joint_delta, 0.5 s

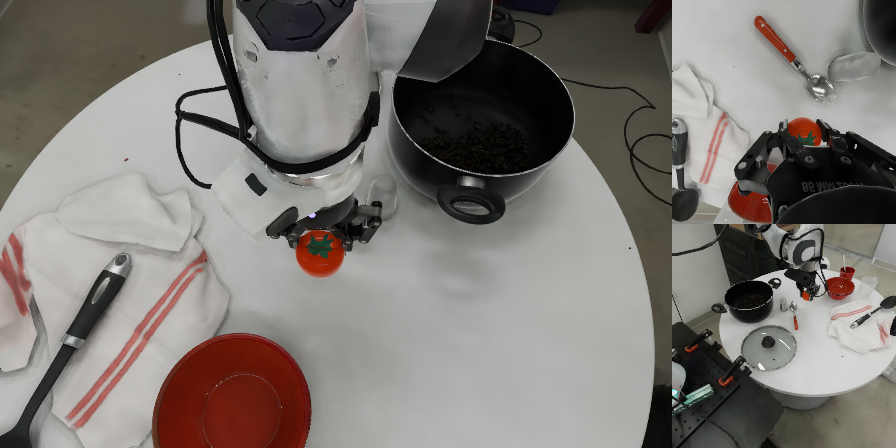R joints -3 56 -3 -89 4 145 -2, 687 -57 62, 0 1 -100, 9 100 1, 53. Camera 903 -43 549, -45 1 -89, 2 100 0

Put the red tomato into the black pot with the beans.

R580275499235485534552460
